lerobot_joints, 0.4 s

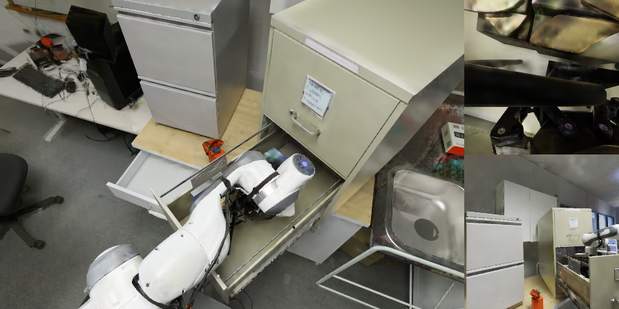R joints -89 18 64 -98 -5 97 80, 497 -261 203, -5 26 -96, 97 -23 -12, 54. Camera 98 -350 1105, 52 25 -81, 43 -90 -1
{"j1.pos": -89.2, "j2.pos": 18.5, "j3.pos": 64.0, "j4.pos": -98.4, "j5.pos": -4.5, "j6.pos": 97.3, "j7.pos": 80.4, "grip.pos": 69}

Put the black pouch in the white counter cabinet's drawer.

{"j1.pos": -87.6, "j2.pos": 17.4, "j3.pos": 63.7, "j4.pos": -87.3, "j5.pos": -10.4, "j6.pos": 90.2, "j7.pos": 79.2, "grip.pos": 18}
